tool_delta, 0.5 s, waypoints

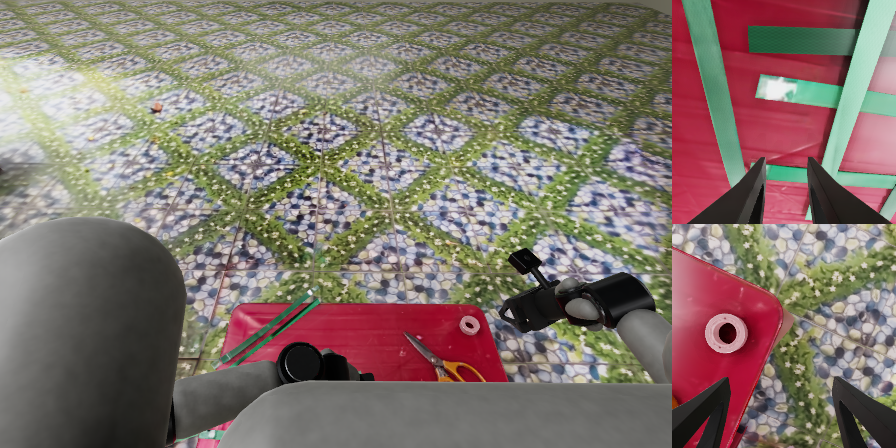R 381 630 359, -17 90 40, 91 -1 41, 66. L 18 686 176, -1 100 0, -99 -1 -16, 25. Base. Camera 733, 0 72 69, 100 0 0

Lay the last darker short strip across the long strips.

R500500500500500500501 L504471511501501497501 B500500500
